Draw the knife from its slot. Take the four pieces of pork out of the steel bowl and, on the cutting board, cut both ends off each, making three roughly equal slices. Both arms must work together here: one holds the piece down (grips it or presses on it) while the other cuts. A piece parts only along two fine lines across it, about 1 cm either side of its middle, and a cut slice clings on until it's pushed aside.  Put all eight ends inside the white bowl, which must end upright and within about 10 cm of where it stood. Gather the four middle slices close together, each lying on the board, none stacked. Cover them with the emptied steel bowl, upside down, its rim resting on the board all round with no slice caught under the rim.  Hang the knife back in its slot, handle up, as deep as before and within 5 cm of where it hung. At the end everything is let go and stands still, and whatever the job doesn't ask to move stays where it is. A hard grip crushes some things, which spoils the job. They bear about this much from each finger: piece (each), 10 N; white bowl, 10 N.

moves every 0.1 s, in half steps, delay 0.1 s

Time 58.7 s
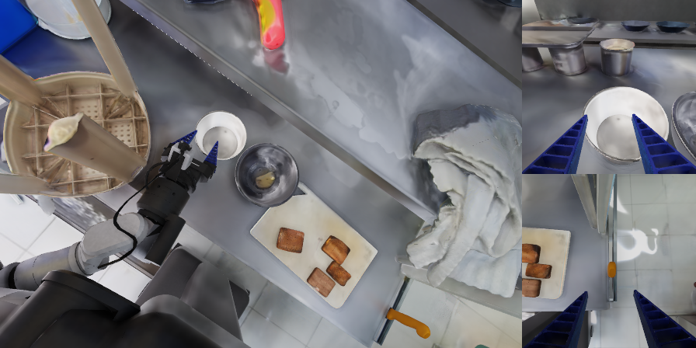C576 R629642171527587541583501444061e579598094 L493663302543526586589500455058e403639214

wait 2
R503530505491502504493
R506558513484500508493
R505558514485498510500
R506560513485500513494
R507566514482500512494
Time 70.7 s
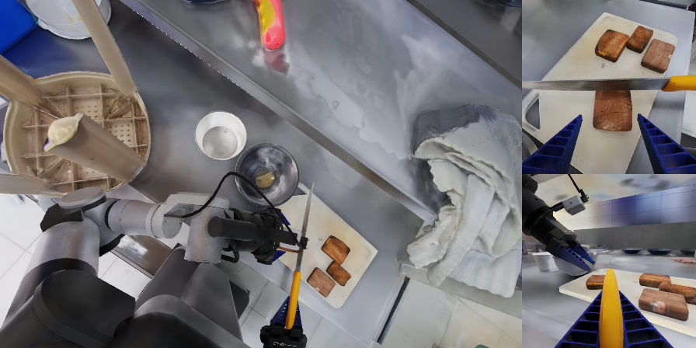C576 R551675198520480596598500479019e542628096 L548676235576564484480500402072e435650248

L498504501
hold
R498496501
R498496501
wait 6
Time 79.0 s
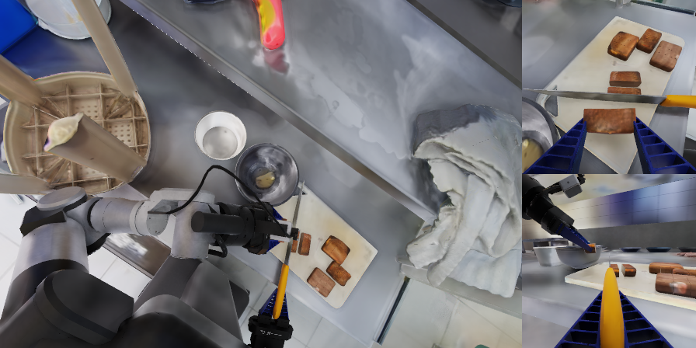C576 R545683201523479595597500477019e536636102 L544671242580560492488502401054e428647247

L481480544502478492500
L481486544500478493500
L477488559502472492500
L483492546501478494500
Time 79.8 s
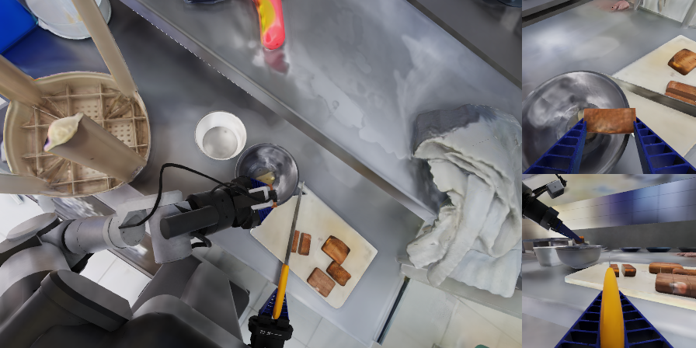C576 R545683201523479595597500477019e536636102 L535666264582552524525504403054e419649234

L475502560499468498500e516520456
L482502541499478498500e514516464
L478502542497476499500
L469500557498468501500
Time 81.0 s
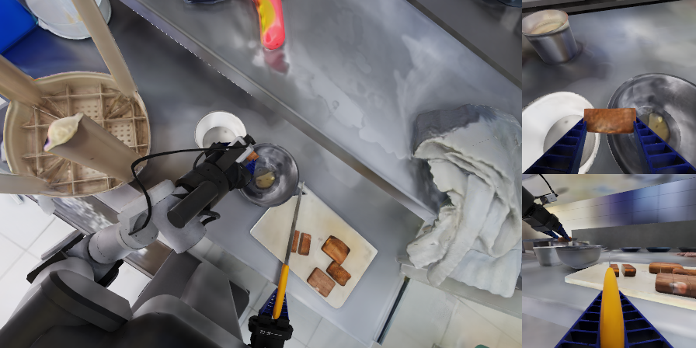C576 R545683201523479595597500477019e536636102 L519665295557555561572503431054e431656226

L464504558492476503500e519498535
L465504552493476504500
L465508552492478506500
L465514555486476505500
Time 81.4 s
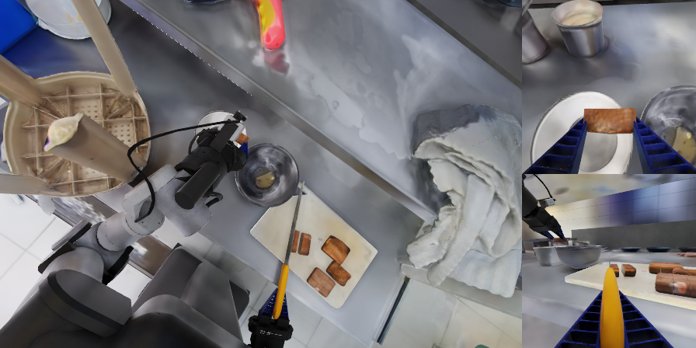C576 R545683201523479595597500477019e536636102 L512666306544560567583502444054e435656232

L468514549488478503500
L483536528485488506500e511492534
L491564516478494510500e508490533
L495548511485496510500
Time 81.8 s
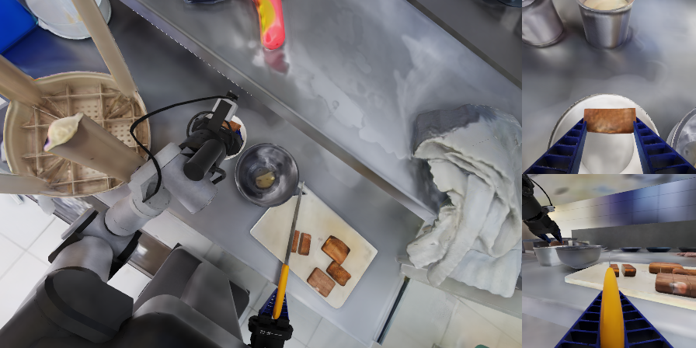C576 R545683201523479595597500477019e536636102 L507672314534569564589499454054e439655238

L498542501492498506500
L498552497495500503500
L497542495494500502514
L497518495497500502512
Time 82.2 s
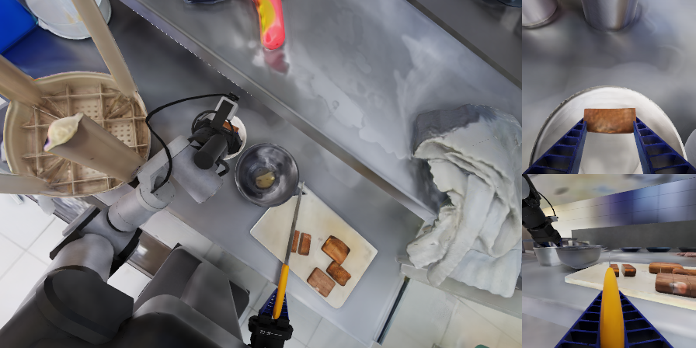C576 R545683201523479595597500477019e536636102 L506681314530574560589500455057e440655239

L502502499500500500507
hold
hold
hold
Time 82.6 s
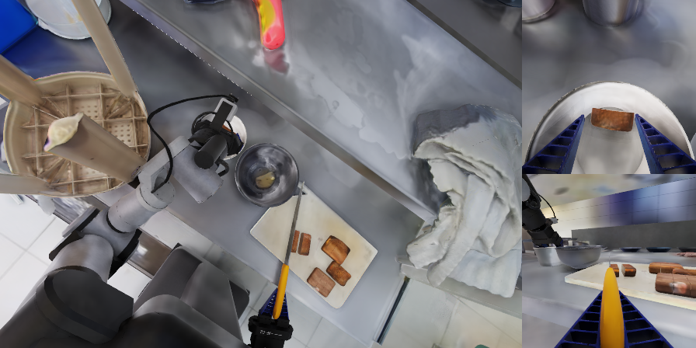C576 R545683201523479595597500477019e536636102 L506682314530574560590500456066e440655239

L501470502503500498500
L502440503508500497500
L502422503516502492500
L500424500519500489500
L494458499513500494500
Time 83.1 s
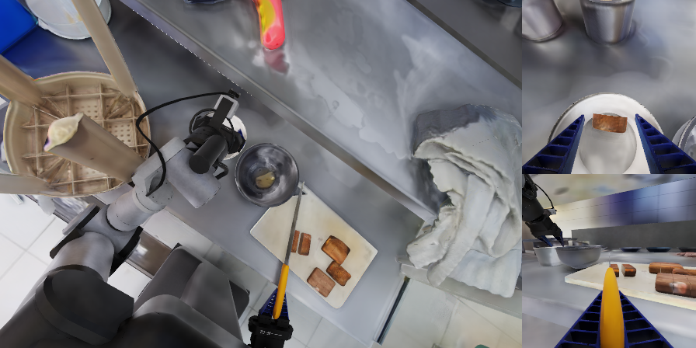C576 R545683201523479595597500477019e536636102 L507670314533568565589500455066e440654240

L497488499e489496502
L496502501
hold
hold
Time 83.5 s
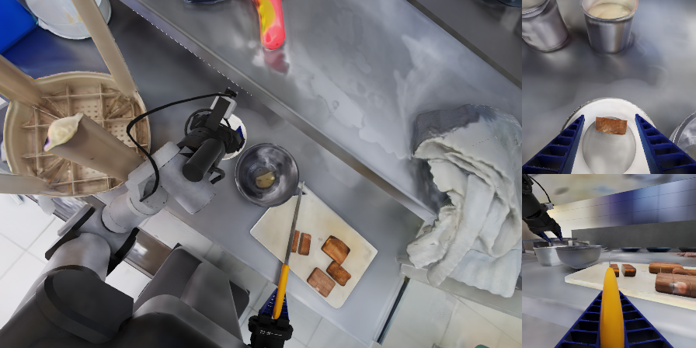C576 R545683201523479595597500477019e536636102 L506667314534565567589500455066e438654240

hold
L518500476501510502500
L538502453499522503500
L542502448499524503500
L538500450501524502500
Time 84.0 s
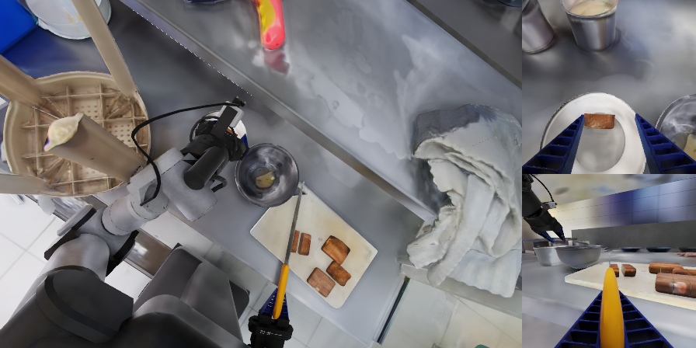C576 R545683201523479595597500477019e536636102 L511667308540566564585500447066e438654239

L542502445499526503500
L538502450499524503500
L538500450502524503500
L543498446502526503500
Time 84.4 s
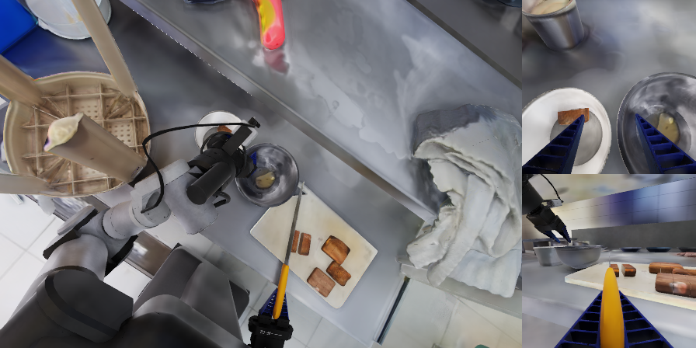C576 R545683201523479595597500477019e536636102 L519668297549567556574502433066e437654239

L540498449499524503500
L538498450499524503506
L543498446499526503506
L538498450501524502500
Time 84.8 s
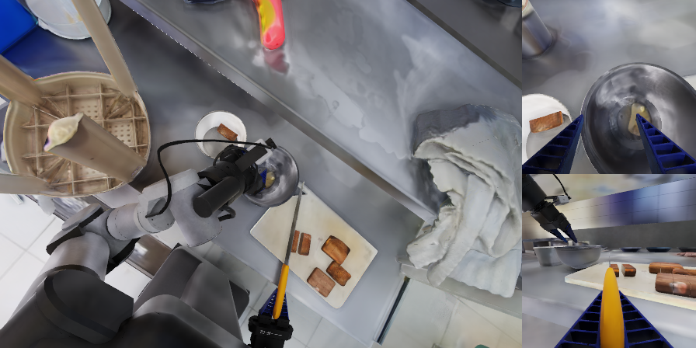C576 R545683201523479595597500477019e536636102 L528668286557568546561503421069e439654240

L538498450501524502500
L544498444499528503500
L543498449499524503500e521492527
L541500450499524503500e522492526
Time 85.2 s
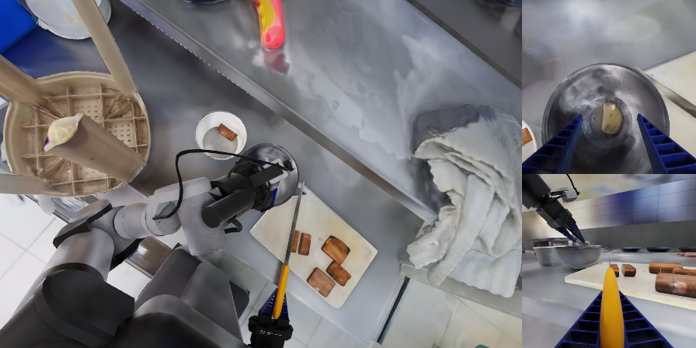C576 R545683201523479595597500477019e536636102 L536667275564569535545503411071e442654242

L542500445499526506500
L538498450501524504500
L539500447499524503500
L541504443498526504500
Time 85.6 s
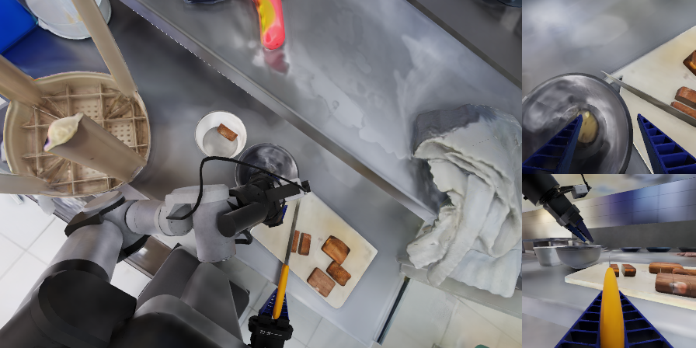C576 R545683201523479595597500477019e536636102 L544668264567571523529504404071e447653246

L537502448498524504500e530488526
L536504449498524504500e528486527
L536508446501526504500
L534508450499522503500
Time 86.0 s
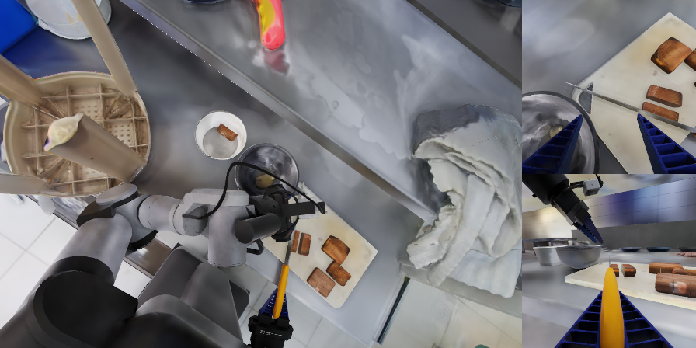C576 R545683201523479595597500477019e536636102 L552669253568573509511502401071e453651250

L535510448498522504500
L535514445498524504500e531484520
L533512446499524503500e528482524
L516510474502514503500
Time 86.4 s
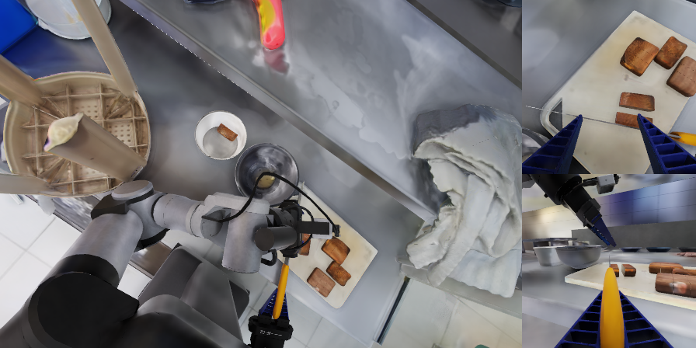C576 R545683201523479595597500477019e536636102 L559671241566575496494501400071e459649252

L514510478499510503500
L516510474498512501500
L515508473500512500500
L513508479501510502500
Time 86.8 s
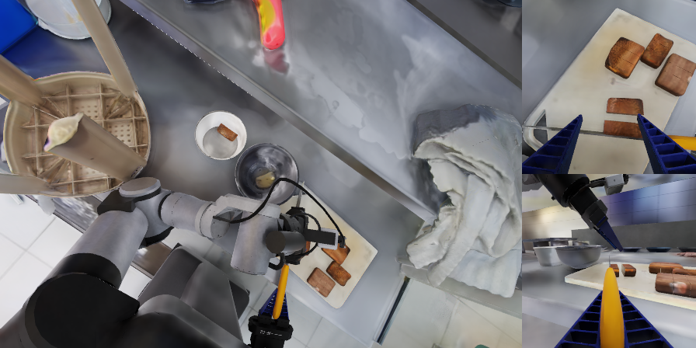C576 R545683201523479595597500477019e536636102 L562673236565576491485500401071e463648253

L512506482501508502500e513488515
L510504486500506500500e510486518
L506504491501504502500
L506506491499504503500
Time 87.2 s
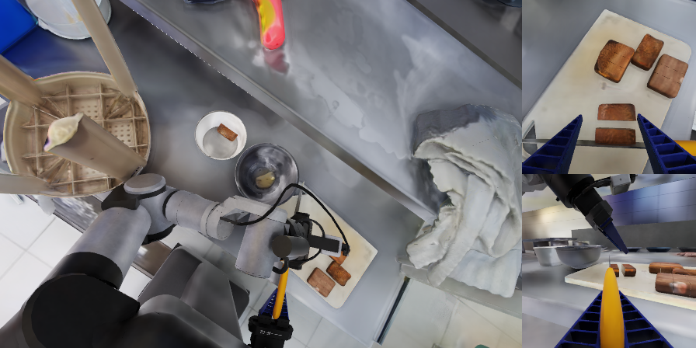C576 R545683201523479595597500477019e536636102 L564674232564576487480500402071e464647255

L508504490498506501500
L508504490
L507502493
L504500495e504492509
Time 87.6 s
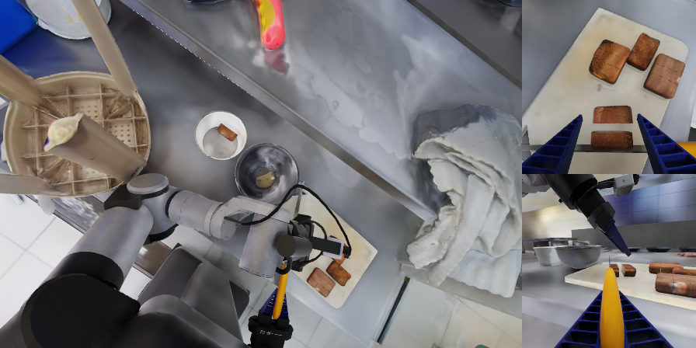C576 R545683201523479595597500477019e536636102 L565676231563577485477499403071e466646255

Le501490512
hold
hold
hold
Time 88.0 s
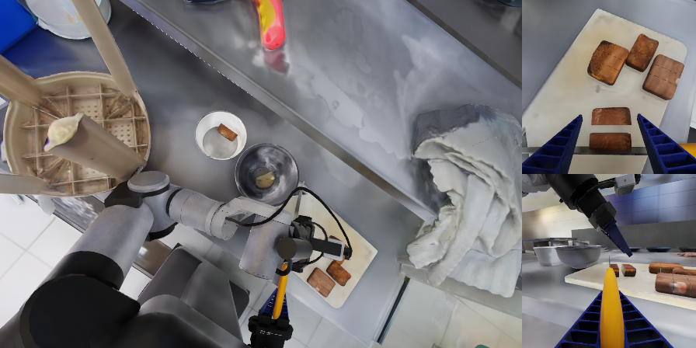C576 R545683201523479595597500477019e536636102 L565676230563576485477499403071e466646256

L506528498
L512556492
L504562492
L499548496
L499526498500500500495
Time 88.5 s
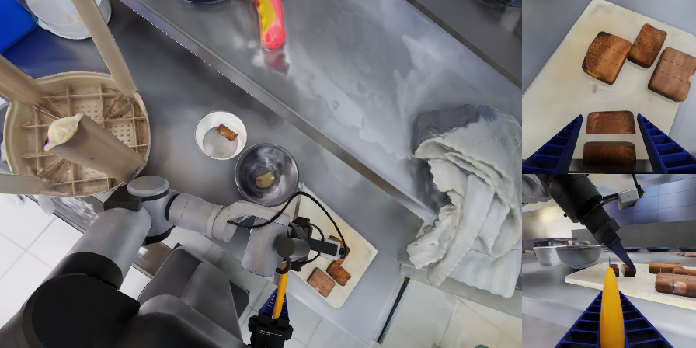C576 R545683201523479595597500477019e536636102 L567684229563576485477500403071e464647254

L497512499501500502495
L498502501500500500495
L498502501500500500495
L500502500500500500495
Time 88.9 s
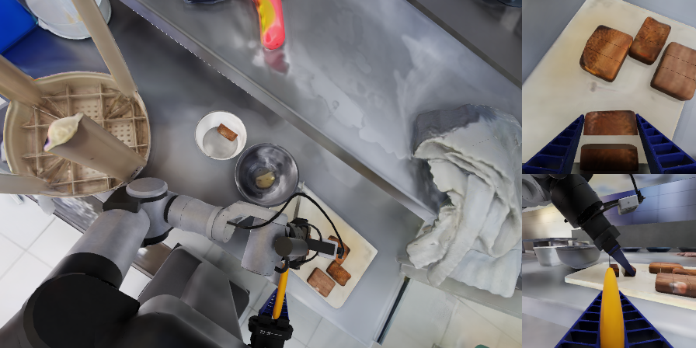C576 R545683201523479595597500477019e536636102 L567686229563576485477500403065e464648253

L500502500500500500495
L500502500500500500495
L500502500500500500495
L498500501500500500495
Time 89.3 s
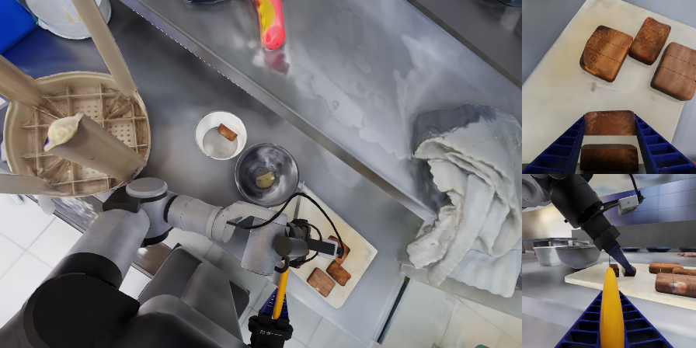C576 R545683201523479595597500477019e536636102 L567687229563576485477500403059e463648253

L500500500500500500495
L500500500500500500495
L500500500500500500495
L500500500500500500495
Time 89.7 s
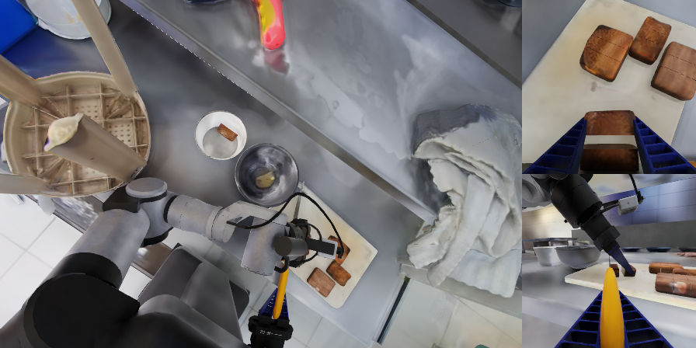C576 R545683201523479595597500477019e536636102 L567687229563576485477500403055e463648253

hold
L500500500500500500508
hold
L500476500
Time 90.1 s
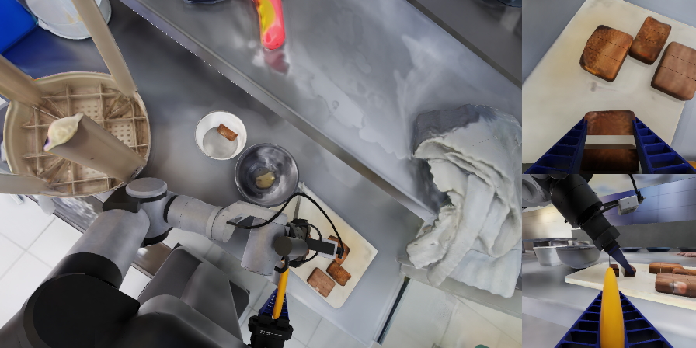C576 R545683201523479595597500477019e536636102 L567687229563576485477500403053e464648253

L500454500
L504438499
L503438498e527476525
L503460498e518482519
